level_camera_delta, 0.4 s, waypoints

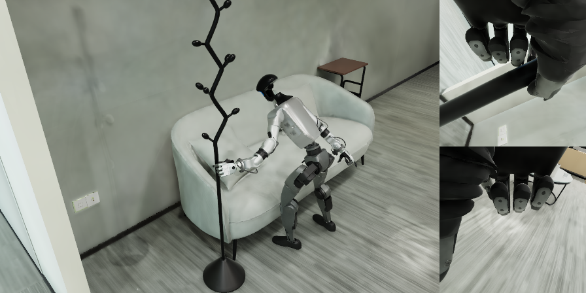R 784 1341 2081, -13 99 11, -86 -17 48, 91, tips -27 -51 133, -35 -166 122, -3 -86 83, 11 -90 81, 23 -97 75. L -53 1074 1702, -77 0 63, -63 1 -77, 14, tips 6 88 130, 6 117 135, 8 90 84, 21 93 81, 32 98 73. Camera 1915, -1 49 87, 100 3 0

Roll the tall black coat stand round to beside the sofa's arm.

R500500500 L502500514501503499486t500500500i500499500m500500500
